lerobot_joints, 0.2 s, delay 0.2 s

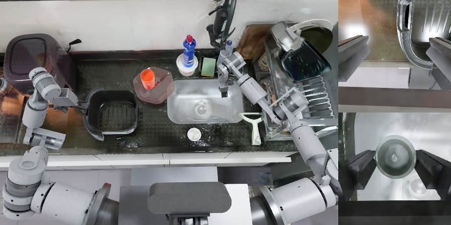R joints 154 -79 -129 -42 29 90 122, 594 -282 -5, 19 -22 -96, -98 -7 -18, 51. L joints 50 69 -83 -111 -49 139 -51, 392 468 205, -1 -1 -100, -1 -100 1, 74. Camera -14 37 1298, 34 0 -94, -1 -100 0
{"right_j1.pos": 153.6, "right_j2.pos": -79.4, "right_j3.pos": -129.1, "right_j4.pos": -42.3, "right_j5.pos": 29.5, "right_j6.pos": 89.9, "right_j7.pos": 122.1, "right_grip.pos": 69, "left_j1.pos": 49.7, "left_j2.pos": 69.0, "left_j3.pos": -82.8, "left_j4.pos": -111.2, "left_j5.pos": -49.0, "left_j6.pos": 138.8, "left_j7.pos": -50.6, "left_grip.pos": 100}

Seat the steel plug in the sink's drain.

{"right_j1.pos": 144.1, "right_j2.pos": -88.9, "right_j3.pos": -130.8, "right_j4.pos": -44.7, "right_j5.pos": 23.7, "right_j6.pos": 78.1, "right_j7.pos": 118.8, "right_grip.pos": 56, "left_j1.pos": 49.7, "left_j2.pos": 69.0, "left_j3.pos": -82.8, "left_j4.pos": -111.2, "left_j5.pos": -49.0, "left_j6.pos": 138.8, "left_j7.pos": -50.6, "left_grip.pos": 100}
